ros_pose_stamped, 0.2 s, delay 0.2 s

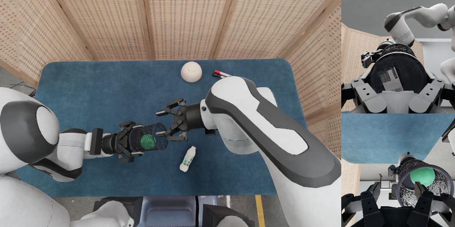R 351 75 303, -11 86 -50, -99 -13 0, 58. L 298 137 267, 12 -86 50, -99 -13 0, 81. Camera 181 18 880, 34 5 -94, 11 -99 -1
right_pose: {position: {x: 0.3511, y: 0.0747, z: 0.3033}, orientation: {x: -0.652, y: 0.572, z: 0.375, w: 0.328}}
right_gripper: {position: 0.0579}
left_pose: {position: {x: 0.2983, y: 0.1372, z: 0.2666}, orientation: {x: 0.377, y: -0.328, z: 0.651, w: 0.571}}
left_gripper: {position: 0.0810}

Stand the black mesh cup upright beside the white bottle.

right_pose: {position: {x: 0.3478, y: 0.0730, z: 0.3065}, orientation: {x: -0.651, y: 0.571, z: 0.376, w: 0.329}}
right_gripper: {position: 0.0577}
left_pose: {position: {x: 0.2982, y: 0.1372, z: 0.2666}, orientation: {x: 0.377, y: -0.328, z: 0.651, w: 0.571}}
left_gripper: {position: 0.0409}
